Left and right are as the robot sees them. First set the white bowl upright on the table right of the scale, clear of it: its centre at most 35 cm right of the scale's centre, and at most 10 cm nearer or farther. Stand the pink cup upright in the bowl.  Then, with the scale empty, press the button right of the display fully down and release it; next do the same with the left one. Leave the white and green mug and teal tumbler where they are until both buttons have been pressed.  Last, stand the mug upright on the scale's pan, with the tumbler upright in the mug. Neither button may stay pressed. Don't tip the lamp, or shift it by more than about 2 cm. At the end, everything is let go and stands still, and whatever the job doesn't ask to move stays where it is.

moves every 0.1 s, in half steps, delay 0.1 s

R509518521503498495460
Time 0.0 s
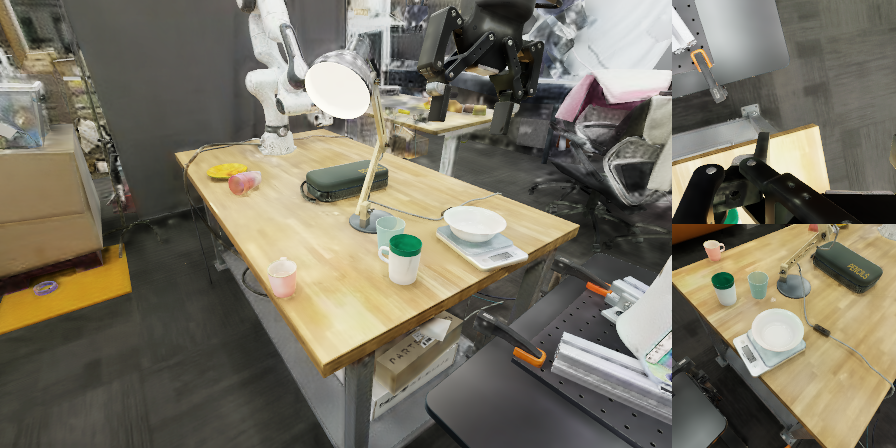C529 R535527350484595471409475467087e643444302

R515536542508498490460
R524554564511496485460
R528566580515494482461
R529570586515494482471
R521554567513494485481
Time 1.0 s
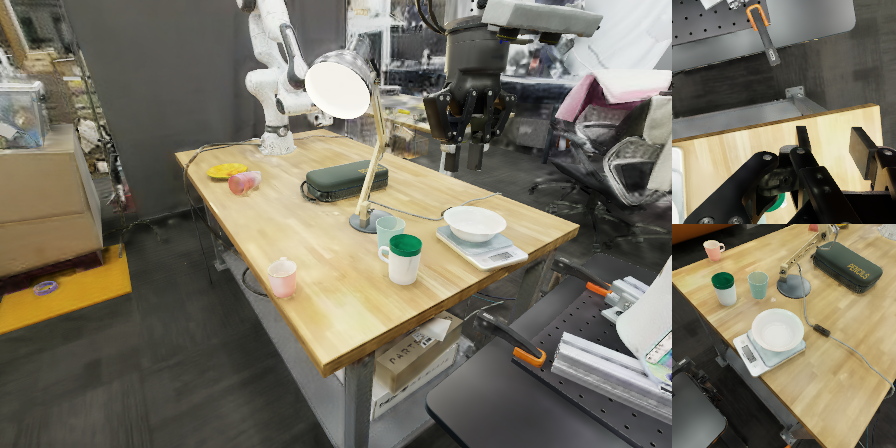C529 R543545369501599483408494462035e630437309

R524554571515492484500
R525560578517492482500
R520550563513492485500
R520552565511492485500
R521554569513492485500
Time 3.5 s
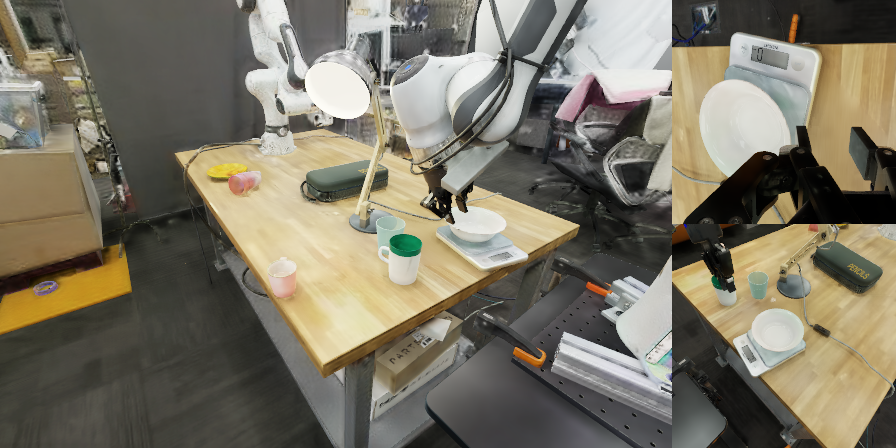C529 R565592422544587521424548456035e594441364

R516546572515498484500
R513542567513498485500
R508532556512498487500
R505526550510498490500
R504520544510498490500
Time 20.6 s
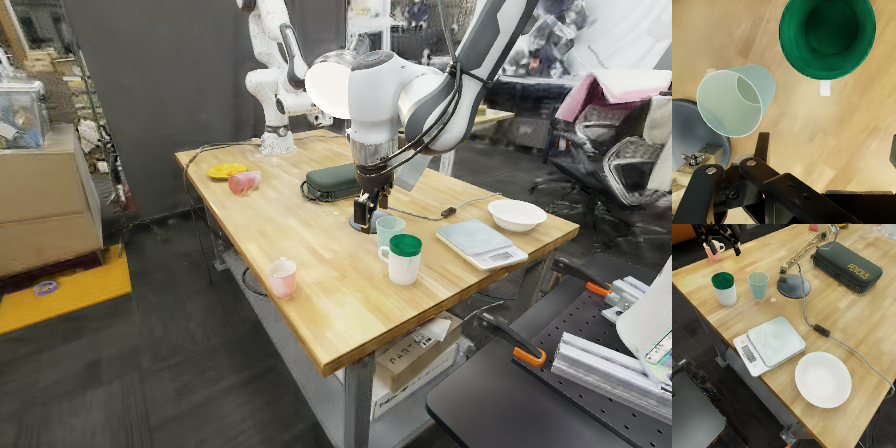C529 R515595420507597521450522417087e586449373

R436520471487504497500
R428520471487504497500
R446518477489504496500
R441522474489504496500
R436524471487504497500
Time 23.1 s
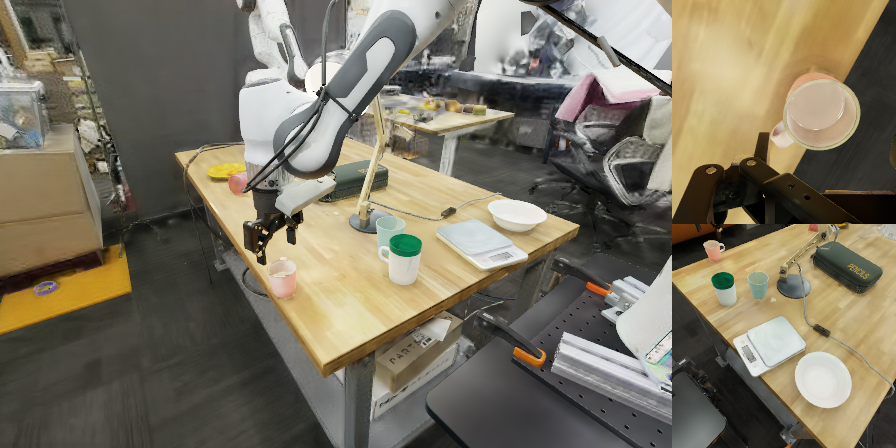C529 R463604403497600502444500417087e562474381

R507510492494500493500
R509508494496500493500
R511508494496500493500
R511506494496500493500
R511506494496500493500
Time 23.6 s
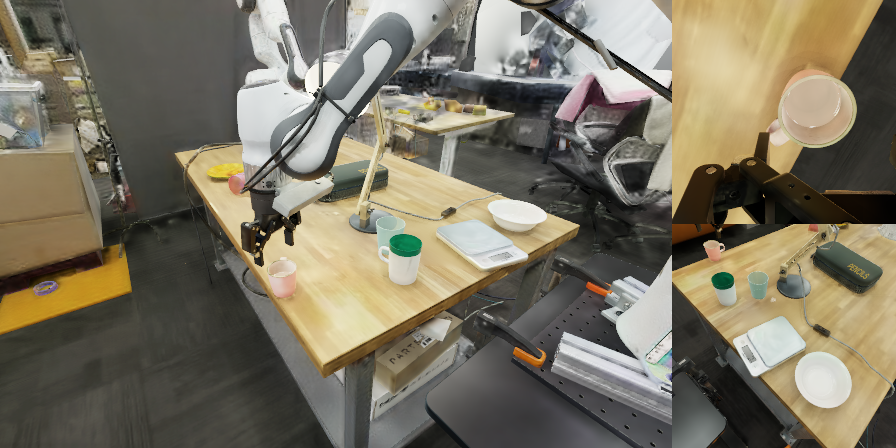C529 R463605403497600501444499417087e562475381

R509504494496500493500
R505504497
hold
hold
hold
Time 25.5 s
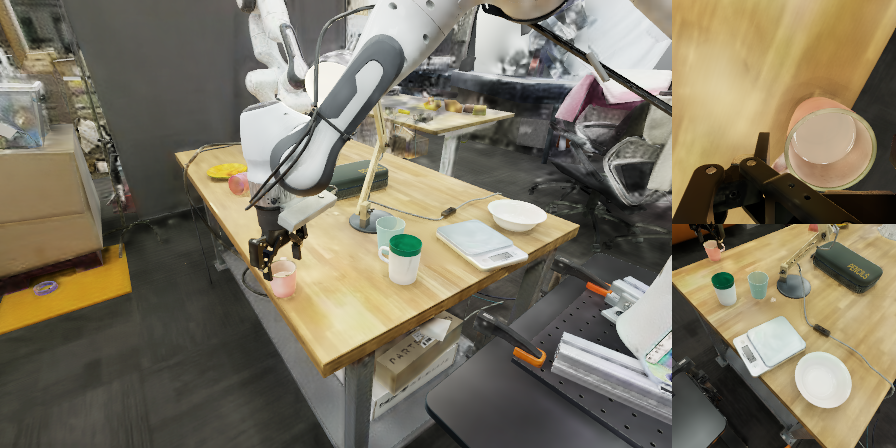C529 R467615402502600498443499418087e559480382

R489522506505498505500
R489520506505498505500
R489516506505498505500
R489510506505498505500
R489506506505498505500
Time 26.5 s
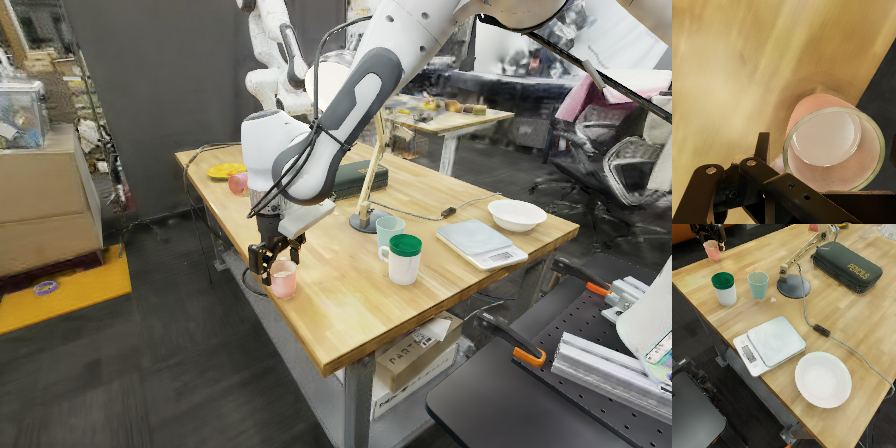C529 R465618403500600500445500417087e558482382

hold
R503500497
R503498497
R505498497
R506498499
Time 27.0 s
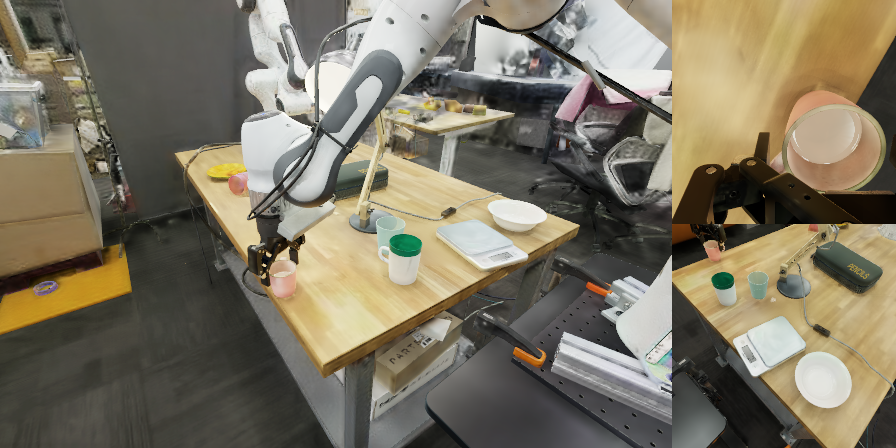C529 R465618403500600500444500417087e558482383

R506498499
R504498499
R504498499
R502496500
R502496502
R502496502500500500460
R502496502500500500460
R502494502500500500460
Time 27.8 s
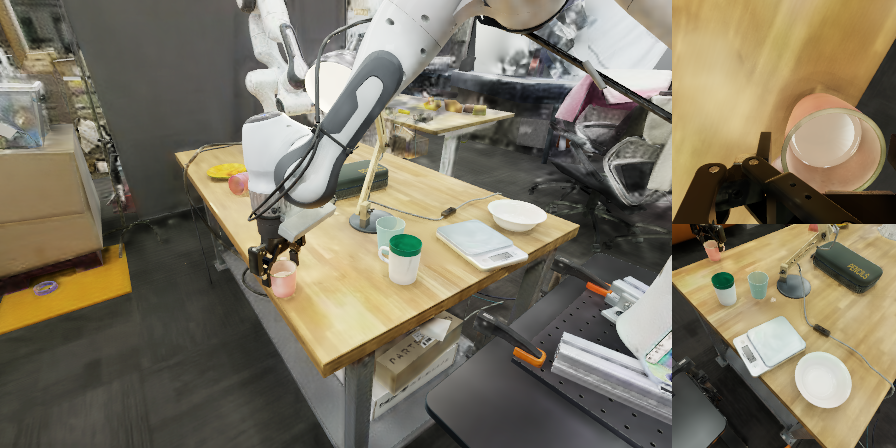C529 R465618402500600500444500417075e558482383

R502494502500500500460
R502494500500500498460
R502496500500500498460
R502478500500500498460
R502462500
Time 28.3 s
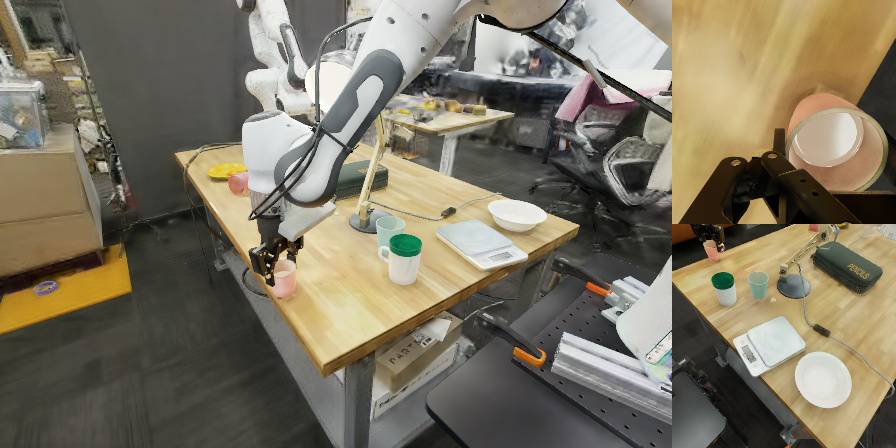C529 R465618403499600500444500417067e558481382

R502440500
R505424497
R508438492
R510458488495502497490
R511480485493502497490
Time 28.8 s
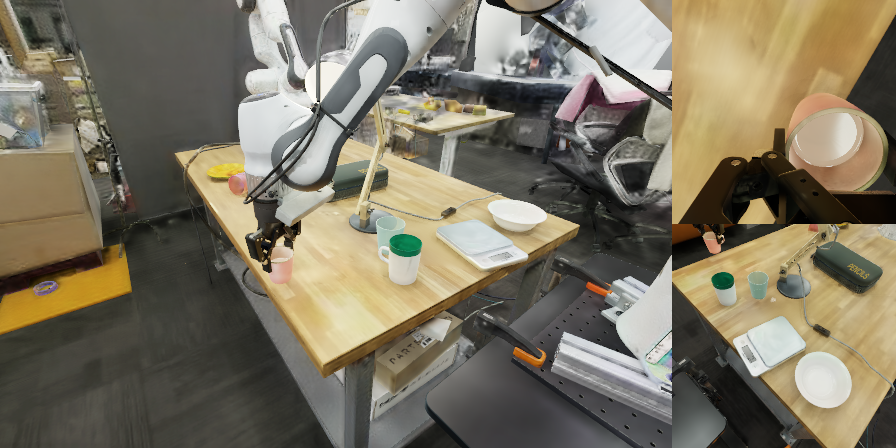C529 R464608404499600503444502417067e560477381

R509494484491502496490
R507498484491502498490
R503496485491502498490
R501496487493502497490
R501496494
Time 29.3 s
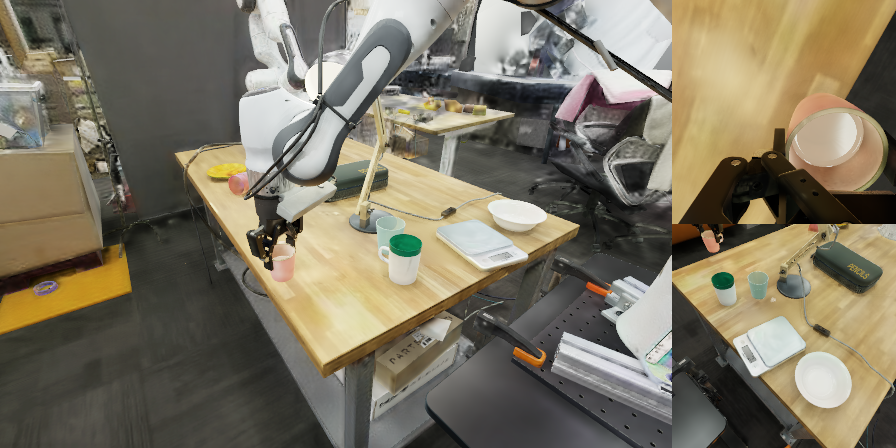C529 R465608403500600501443501418067e561475381

hold
hold
R497500503
R495500503
R495500503
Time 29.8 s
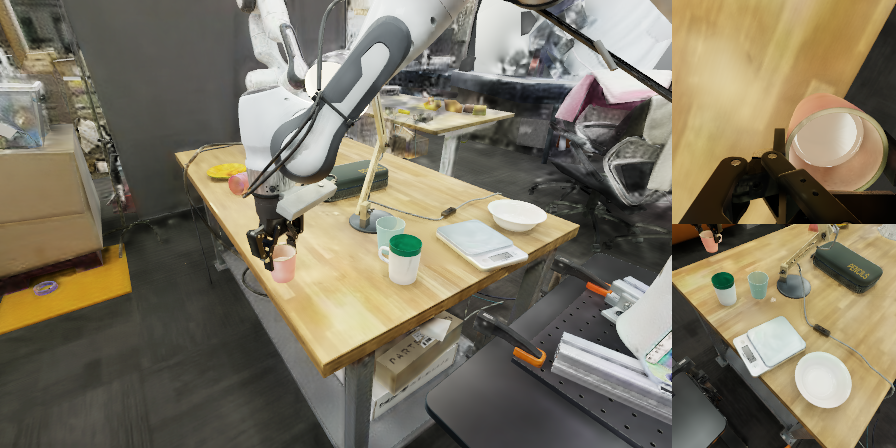C529 R466607402500600500443500418067e561475381

R495500503
R497500503
hold
hold
hold
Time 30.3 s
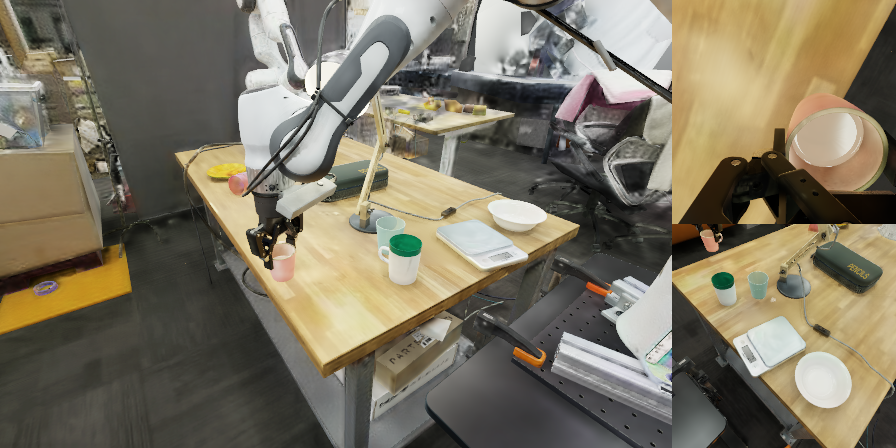C529 R465607402500600500443500418067e562474381

hold
R502476500
R506450501
R536442504
R566442510
R597450513
R592468507
R597472503
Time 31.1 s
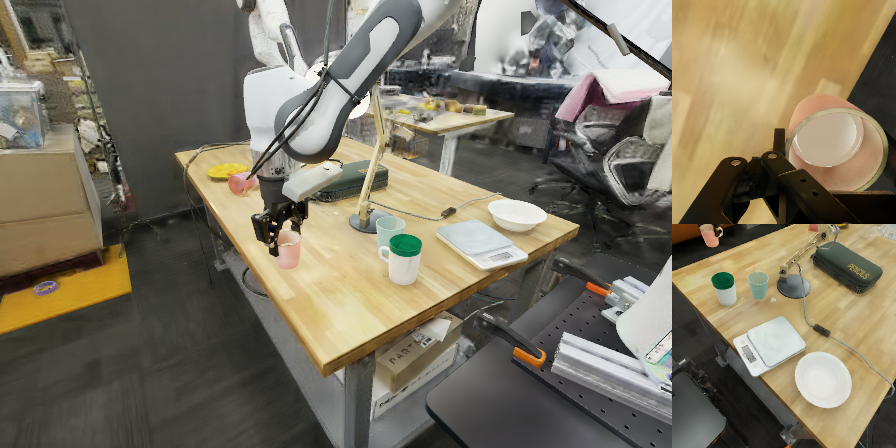C529 R472599405501600500443501418067e567468381

R597476501
R604474500
R586478500
R590474501
R592474500
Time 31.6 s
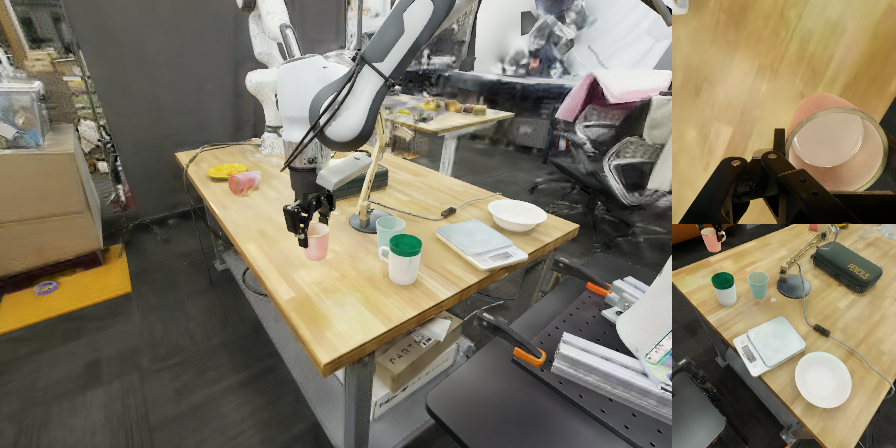C529 R487596407502600499443501418067e576459380

R602472500
R584476500
R588474501
R590472501503500505490
R600470500503500505490
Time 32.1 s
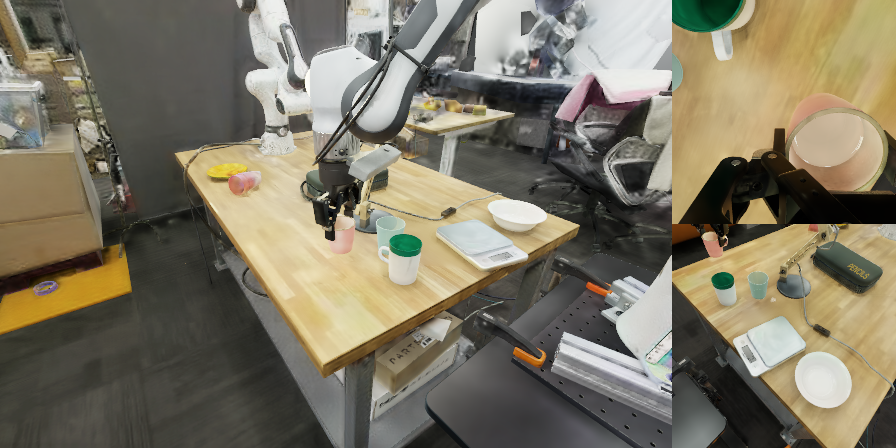C529 R501593409502600499443500418067e584452377

R582474500503500505490
R586474502503500505490
R589474503503500505490
R599474505503500505490e544452439
R581478505505500505490e535458445
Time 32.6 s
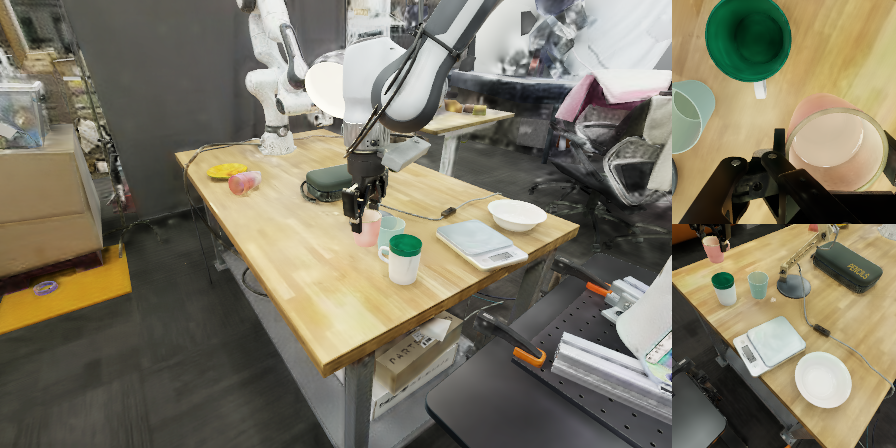C529 R515590411501600497443498418066e591446373

R586478510507500503490
R589478513507500503490
R600478519507500503490
R582482517507500505490
R584484518507500505490
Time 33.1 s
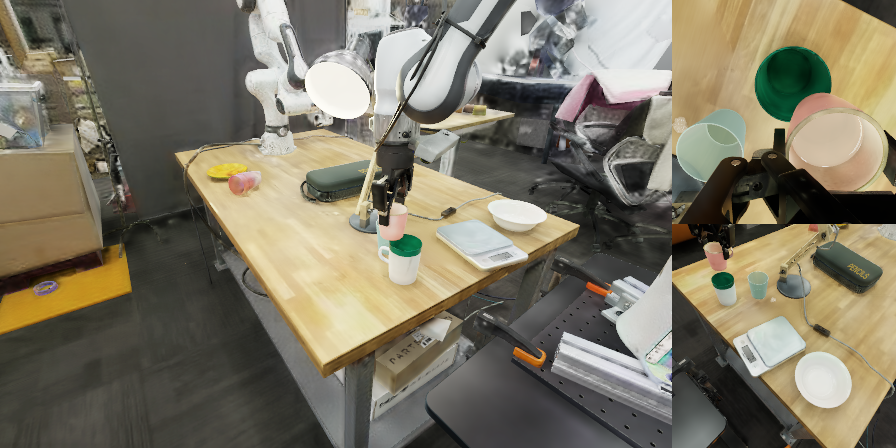C529 R530588414502600497443498418066e597441367

R586484518507500505490
R595484520507500503490
R578486518507500503490
R578488522509500502490
R581490525509500502490
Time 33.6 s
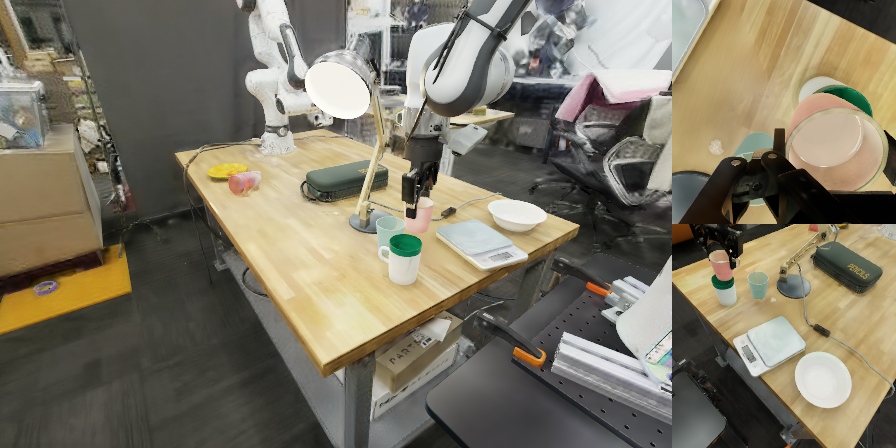C529 R543586418501600496443498418066e601439362

R590492529509500502490
R575492524507500503490
R580494530507500503490
R583496535509500502490
R593498541509500502490
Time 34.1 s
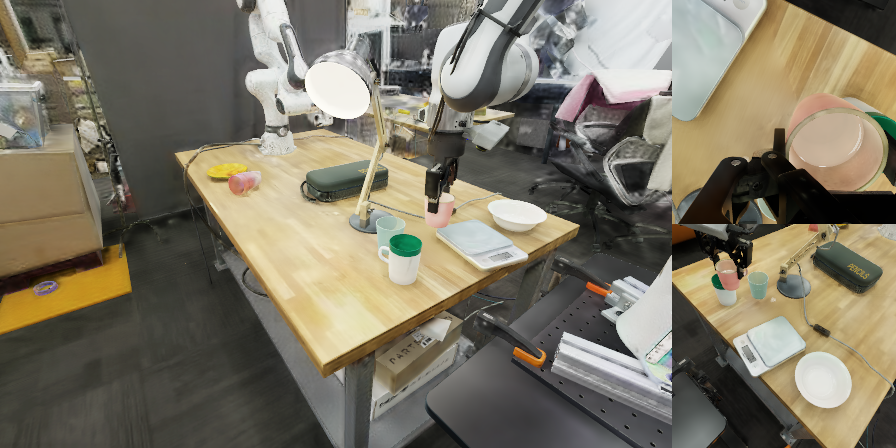C529 R556586423500600496444497417066e604437360

R577498534509502502490
R576500537508502500490
R576502539508500500490
R586504545508500500490
R572504538506500501490
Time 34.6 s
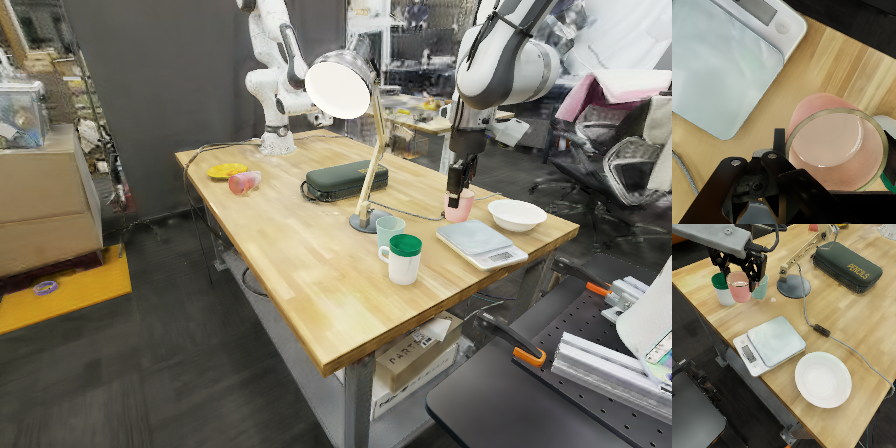C529 R570586430500600497443497418066e607437360

R573508543506500501490
R572512550506500501490
R578516559506498501490
R563516552506498501490
R562522558506498501490
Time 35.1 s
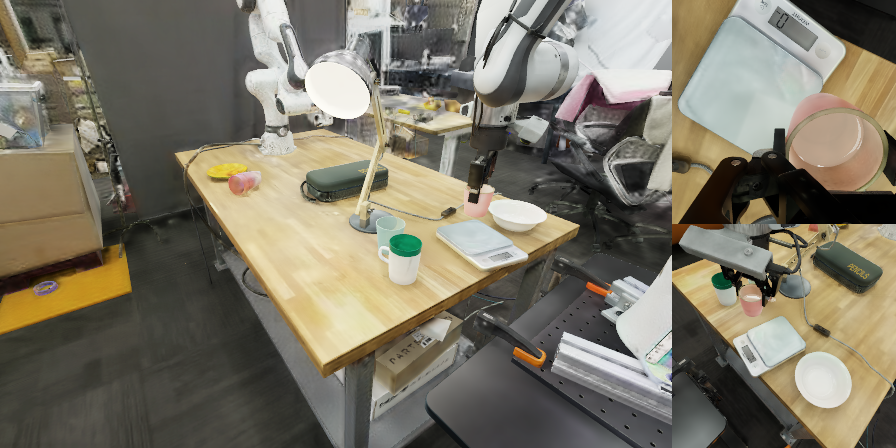C529 R583587437500600497443498418066e611438363

R563524562506498501490
R571528570506498501490
R558524559
R561526562e521524549
R563528564
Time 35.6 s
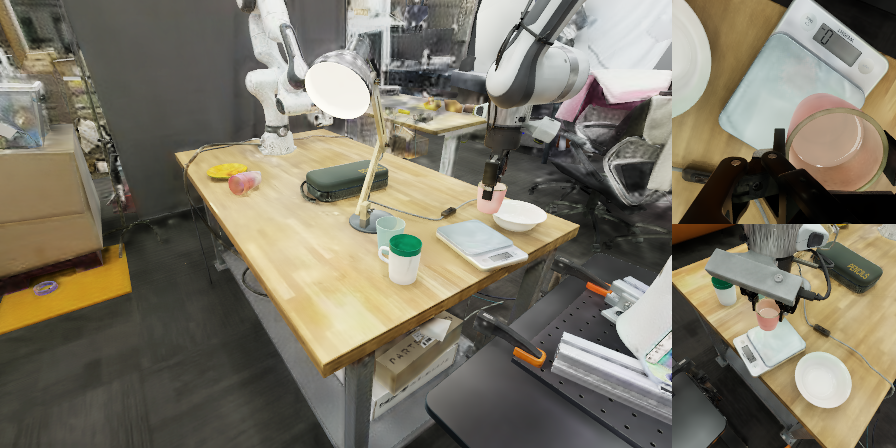C529 R594589445500600498442498418066e615440369

R569530573
R552526560
R555528562
R561530562
R573530570
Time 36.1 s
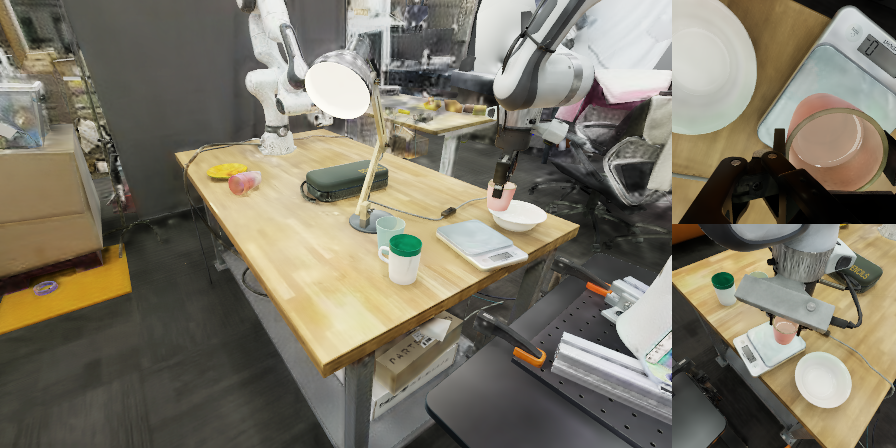C529 R604592454499600498443498418066e619444375

R564526558
R568528559
R571530560
R578530567
R565526553
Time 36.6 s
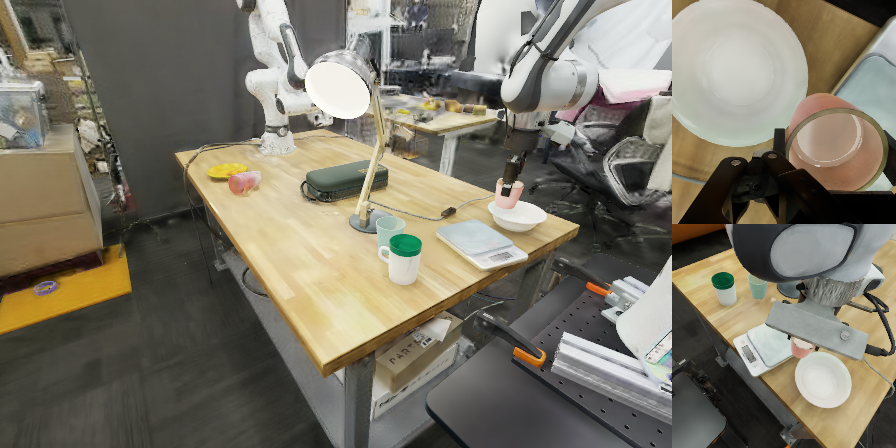C529 R615595464498600500443499418066e623449381

R567536555
R567544555
R565548553
R555564545
R545572535
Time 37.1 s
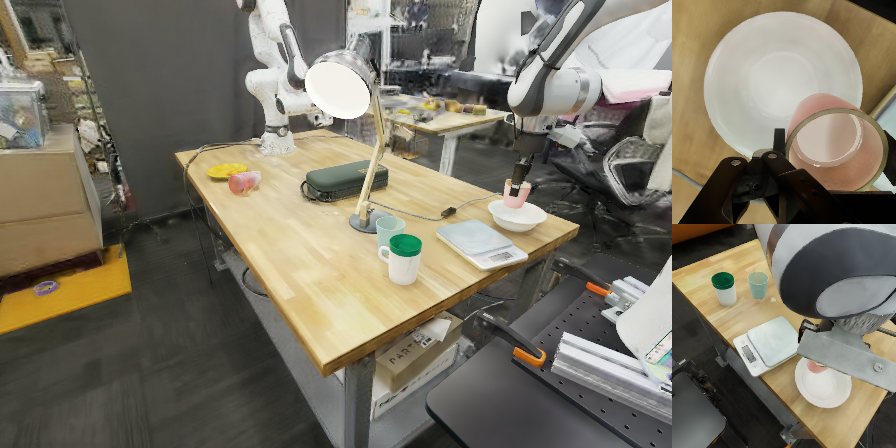C529 R625601472498600500442499418066e628455388

R532574526
R526568523
R519550522
R517542521505496497490
R514536517505496497490
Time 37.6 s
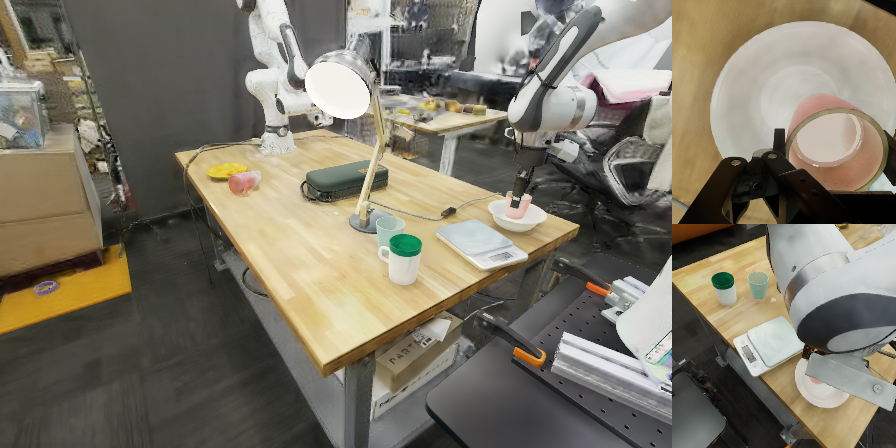C529 R627611474498600497443496418066e630462394

R514534515505498497490
R513532513507498494490
R513532513507498494490
R513532513507498494490
R511530514505498495490
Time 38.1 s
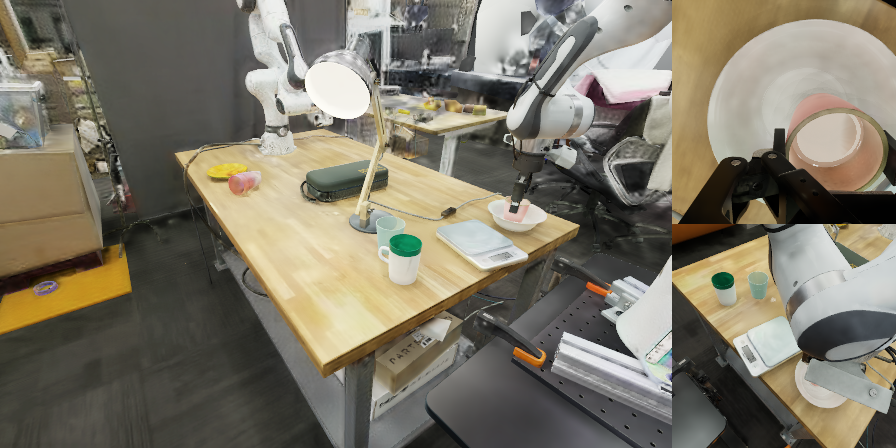C529 R628615474498600497443496418066e631465396

R511526514505498495490
R511522514507498494490
R513516512507498494490
R513512512507500494490
R512510510505500495490
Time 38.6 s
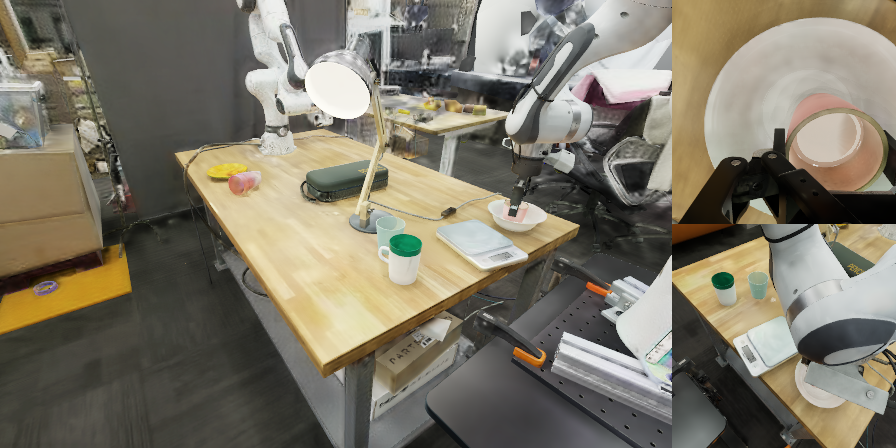C529 R628617474498600497443496418066e631467397

R510510510505500495490
R510510510505500497490
R508510508505500497490
R505508505e493504506
R503506503
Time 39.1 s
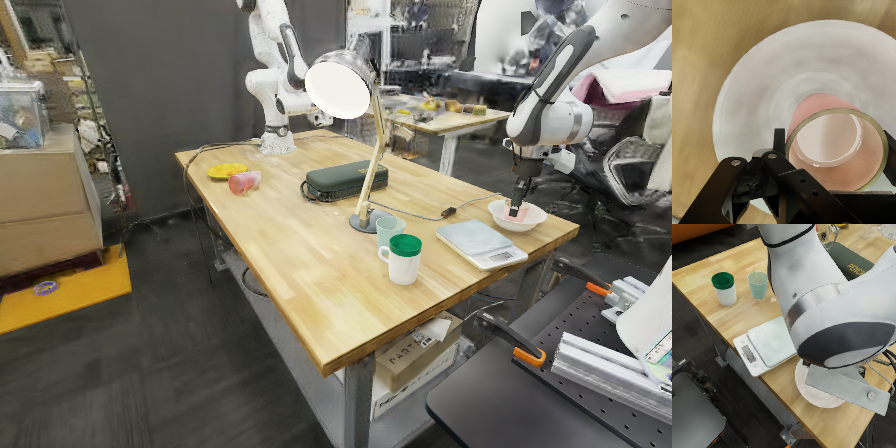C529 R629617476499600500444499417067e631467398

R500506500
R500506498
R500506498
R500506498
R500506498
R500506498
R500506498
R500506498
R500506498
R500506498500502502521
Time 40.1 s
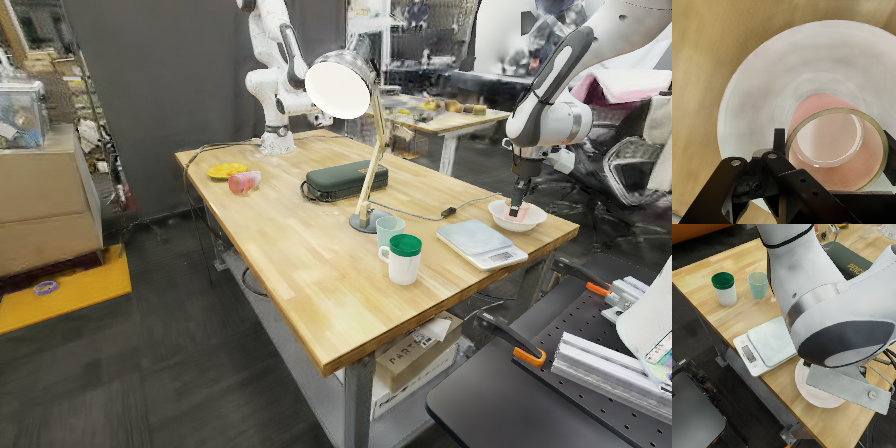C529 R629617476500600500444500417067e630467398

R500506498500502502521
R500504498500502502521
R499504496500502502515
R495472497498502502506
R496440499
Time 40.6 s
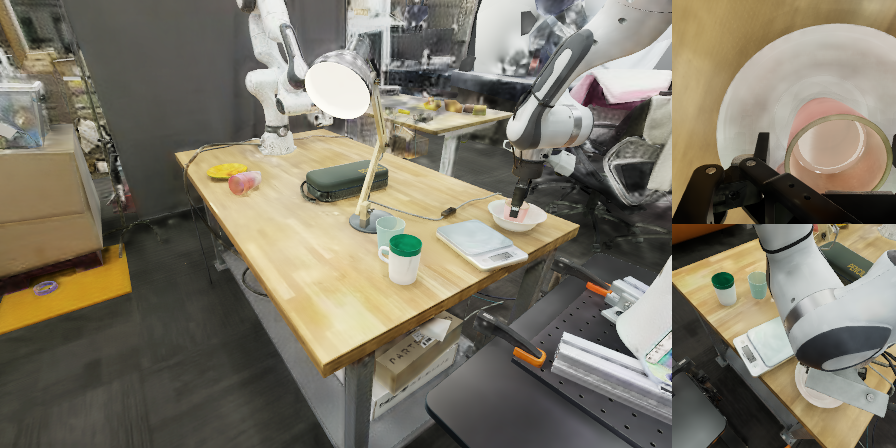C529 R630619476500600500444500417087e630466398

R488404484496508501500
R480376464494516501500
R464396430488528501500
R451424400484538501500
R445460379482544500500
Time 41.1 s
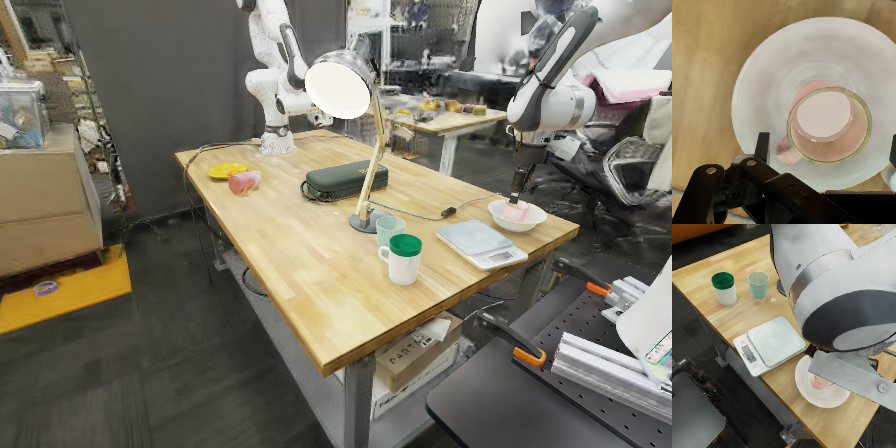C529 R627606474500600499434499425087e628460393

R444484373482548500500
R464490399485536499500
R469492404485536499460
R469492406488540501460
R477488423490530500460
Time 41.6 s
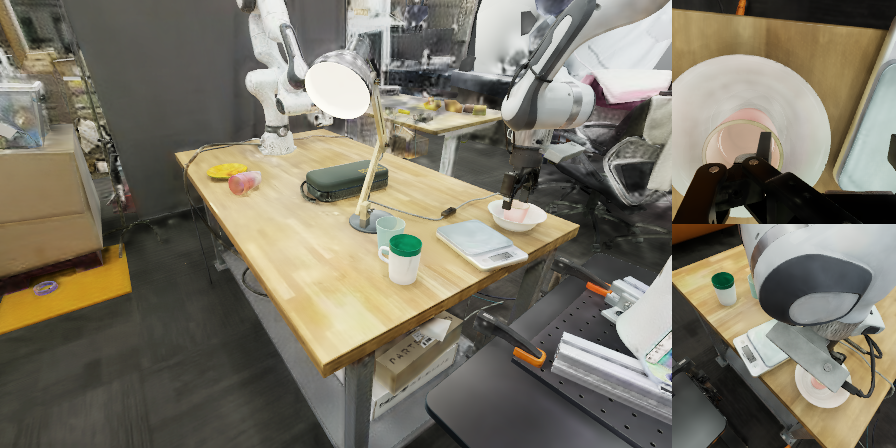C529 R619608459498600491417493445075e623455389

R471490416490532500460
R469490417489536498460
R474488428492530500460
R472488430492528500460
R476488436494526499465
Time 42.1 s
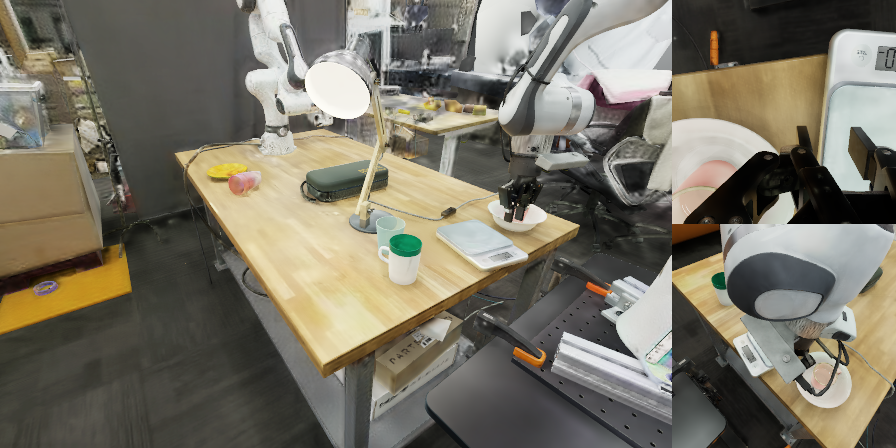C529 R613610448496599485408490463024e621453387

R478488437494524499476
R481488443496522499486
R485486452496516499500
R489484457496514499500
R489482461496512499500
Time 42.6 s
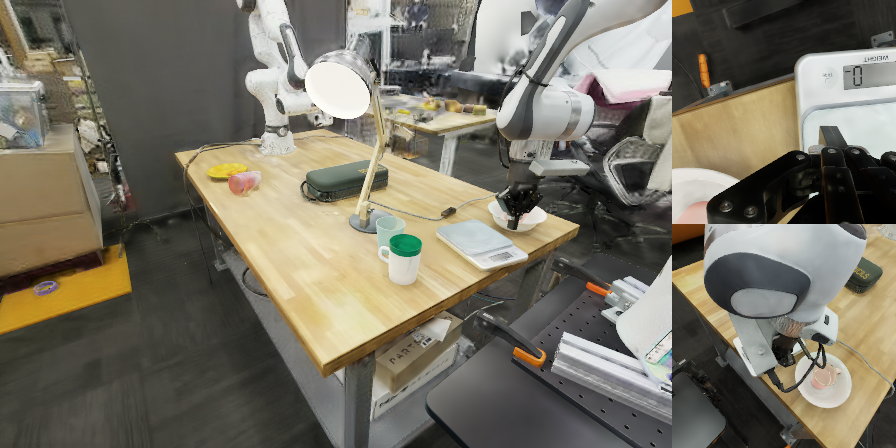C529 R610611441494598482404490475000e619452386

R490482463498512500500
R490484463498510500500
R490484463498510500500
R490484465498508500500
R492482471498506500500
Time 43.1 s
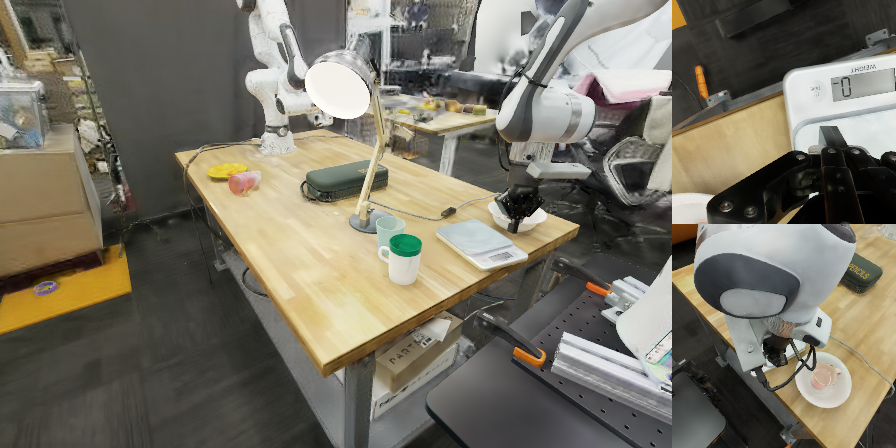C529 R609612438493598481402489482000e619452386

R492480475
R493480479
R494480481
R494480481
R494480481
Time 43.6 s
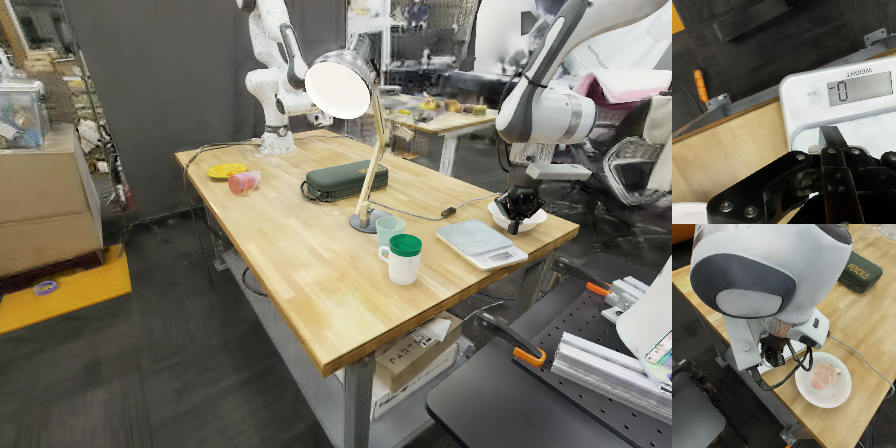C529 R608612437493598481402489483000e619451385

R494480483
R495484487
R496490491
R497496495
hold
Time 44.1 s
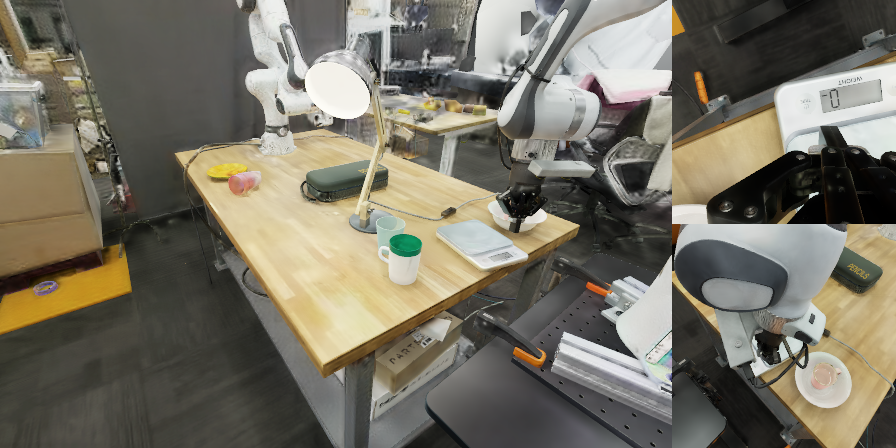C529 R608609435493598482402490483000e618449383

hold
R500504502
R500504502
R500504502
R500504502
R501504504
R501504504
R501504506
R503524487
R504540472
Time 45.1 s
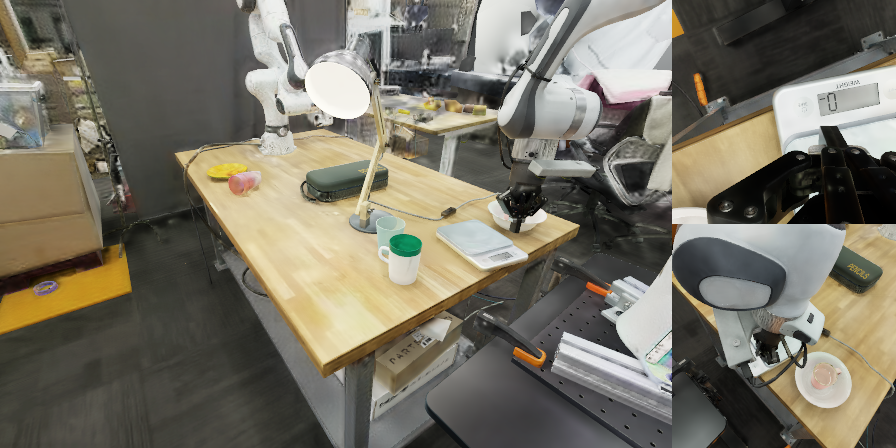C529 R608609434493598481402489484000e618449383

R504542471
R503550475
R502548483
R504546489
R507538492
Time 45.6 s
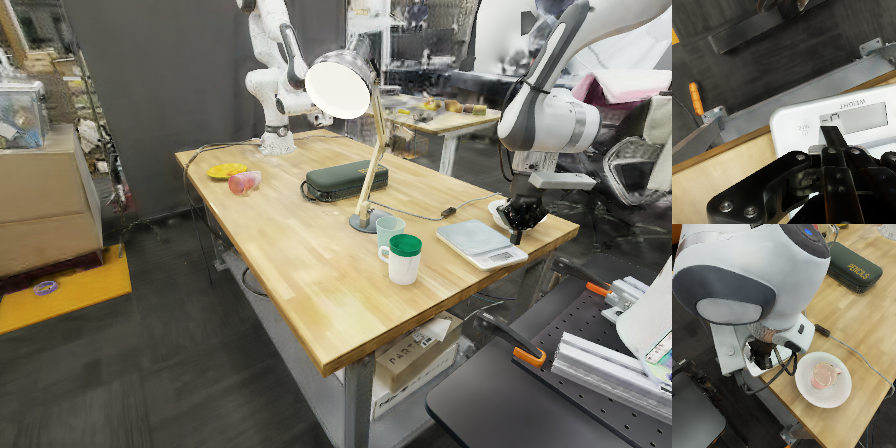C529 R607617430492597479402488485000e619453387

R507534496505498497500
R508530500505498497500
R509528502505496497500
R509526504505496497500
R510526506505496497500
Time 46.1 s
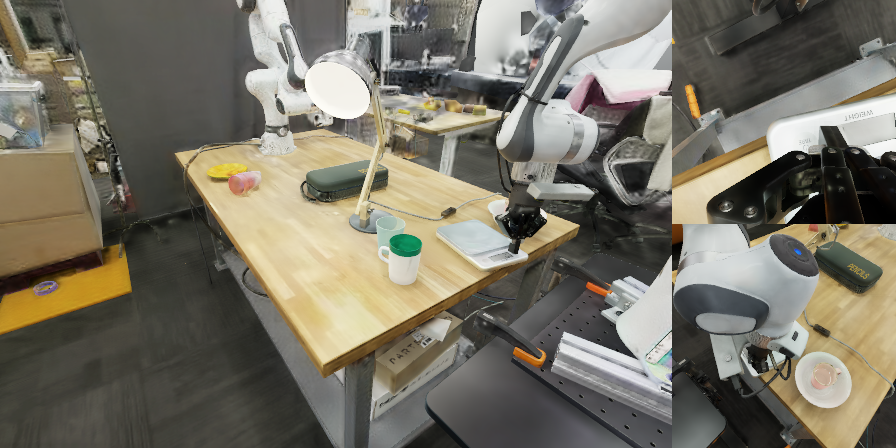C529 R607621428491597479402488485000e619456390

R512528508505496497500
R512524510505496497500
R512518510505496497500
R512514510505496497500
R512514510505496497500
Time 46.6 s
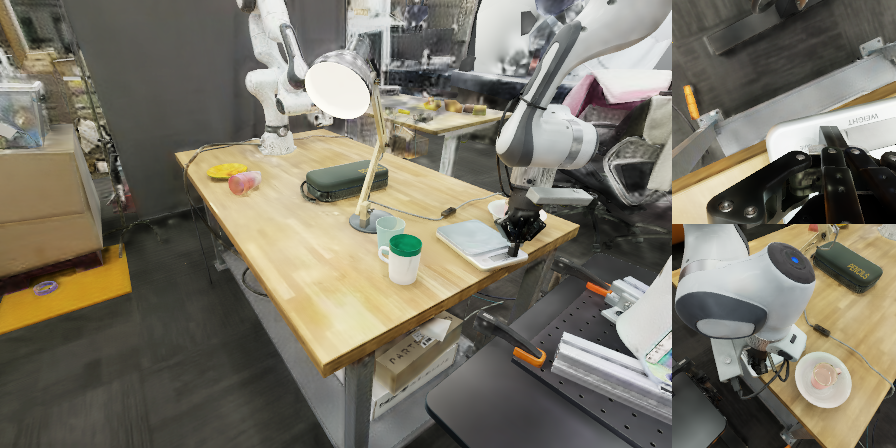C529 R607623429491597479402488485000e620457391

R512514510505496497500
R512514510505496497500
R512514510505496497500
R512514510505496497500
R512514510505496497500
R512514510505496497500
R512514510505496497500
R512514510505496497500
R512514510505496497500
R512514510505496497500
R512500510505496497500
R512484510505496497500
R512484510505496497500
R512484510505496497500
R512486508503496497500
R511488506503496497500
R511492502
R508494498
R505498495
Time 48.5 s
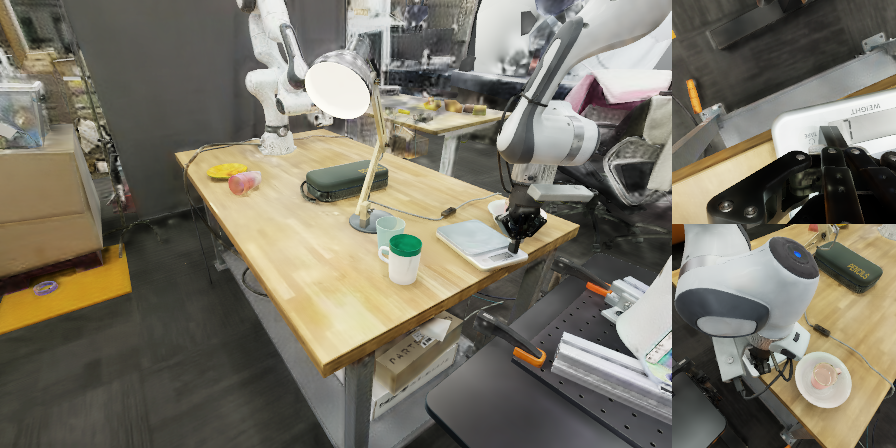C529 R608621431491598481402488485000e619456390

R502500491
R500500492
R499500494
hold
hold
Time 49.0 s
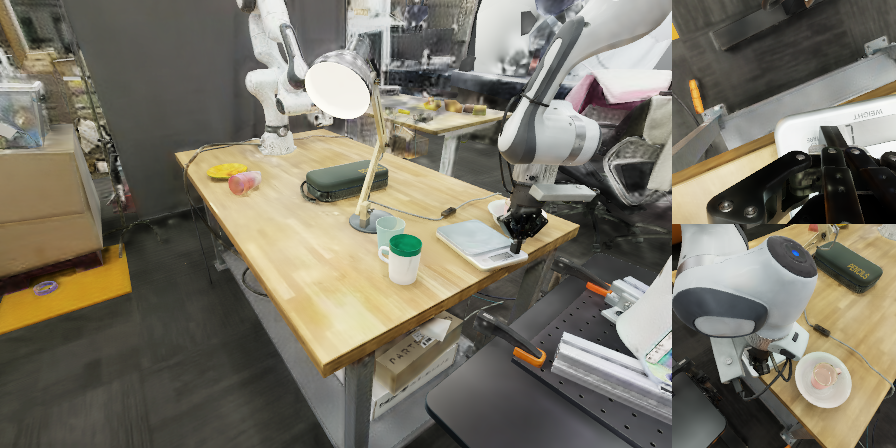C529 R608621429492598480402489483000e619455390

hold
hold
hold
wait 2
R498508500
R498514500
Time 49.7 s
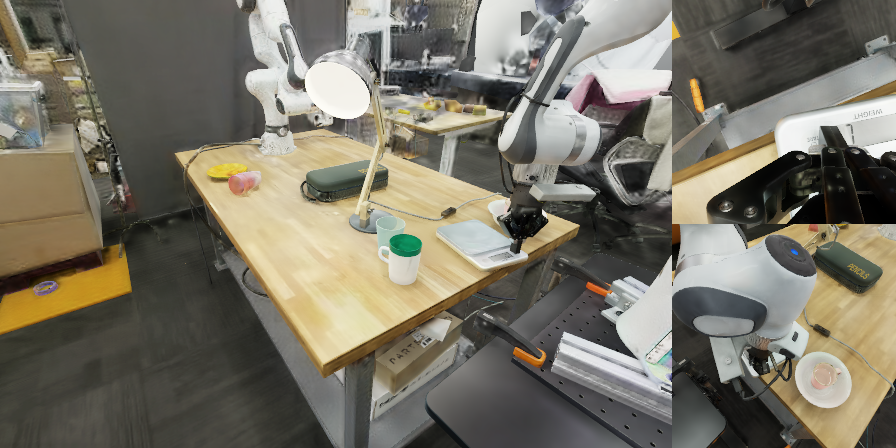C529 R608621429493598481402489483000e619455390

R498518500
R498524500
R498530502
R498532502
R498528502
